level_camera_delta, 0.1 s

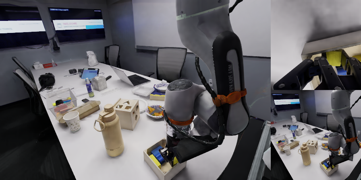R 120 494 334, 0 100 -1, -95 0 -32, 29. Camera 543, -4 42 91, 100 9 0

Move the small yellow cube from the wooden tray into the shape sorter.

R494420511501490500471
